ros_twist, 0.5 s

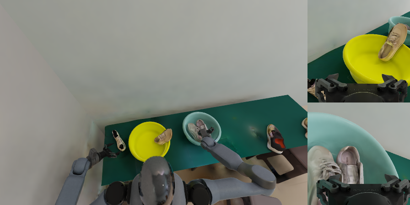R 529 -476 164, 73 -31 -61, 8 -85 52, 103. L 321 325 257, 60 -55 -58, -63 -77 9, 103. Camera -41 -4 1304, 62 2 -78, 1 -100 -3

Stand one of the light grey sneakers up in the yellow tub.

right_twist: {linear: {x: 0.039, y: -0.019, z: -0.034}, angular: {x: -0.01, y: -0.01, z: 0.00}}
right_gripper: {position: 0.034}
left_twist: {linear: {x: 0.000, y: 0.000, z: 0.000}, angular: {x: 0.00, y: 0.00, z: 0.00}}
left_gripper: {position: 0.103}
